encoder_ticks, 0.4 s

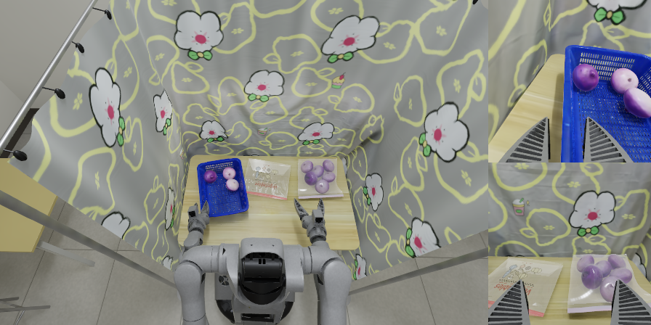R joints -144 3 8 -166 4 -23 7, 351 -256 220, 93 1 -37, 1 -100 1, 119. L joints 125 -4 -15 -155 -20 45 3, 376 301 103, 83 7 -56, 18 -97 15, 47. Camera -179 38 1428, 53 2 -85, 1 -100 -2
413,2086,2137,164,2089,1781,2125,119,3468,2002,1882,282,1820,2558,2086,47

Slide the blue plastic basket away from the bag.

413,2086,2137,164,2089,1781,2125,119,3455,2008,1886,309,1825,2540,2085,35
